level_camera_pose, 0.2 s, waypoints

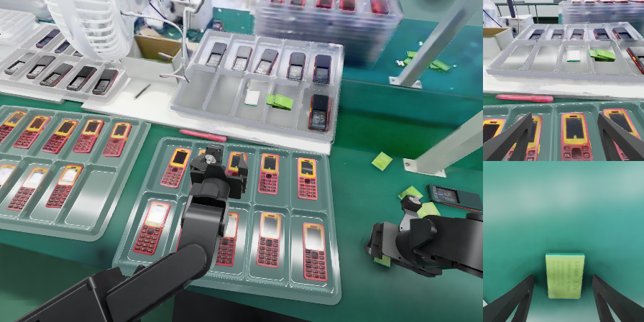R 319 517 63, 0 100 1, 93 0 -36, 62. L -35 420 257, 16 26 95, 99 0 -17, 70. Base. Camera 529, 0 86 50, 100 0 0
R580629266500600501593500464062 L491605314516526595599500483070 B500500500

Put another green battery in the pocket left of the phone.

R580629266500600501593500464021
